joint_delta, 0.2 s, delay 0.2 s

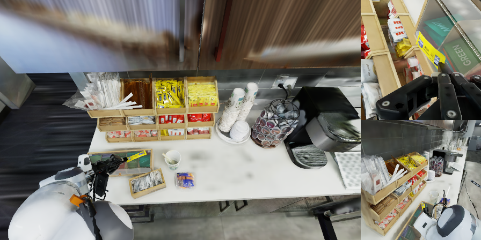R joints 58 28 -10 -114 -64 112 48, 527 281 127, 60 -65 -48, -32 35 -88, 1. Camera 160 -2 943, 61 0 -79, 1 -100 1

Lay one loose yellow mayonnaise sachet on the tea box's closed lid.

R502494499495502495499499
